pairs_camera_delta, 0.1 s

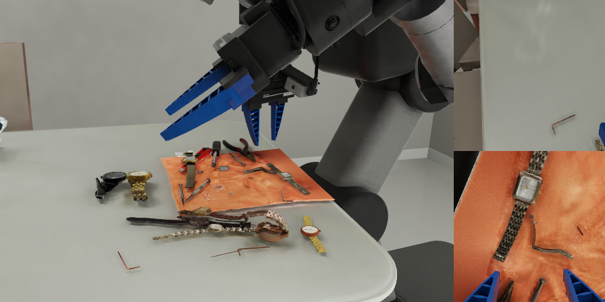R 76 -29 885, 1 95 32, -73 22 -64, 46. L -55 -36 475, -80 59 12, -9 -31 95, 101. Camera 324, 0 -95 -31

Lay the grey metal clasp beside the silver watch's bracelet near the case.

R: position x=-9 y=-28 z=-5 rotation rx=-0.3 ry=-0.2 rz=+0.3 grip=+24
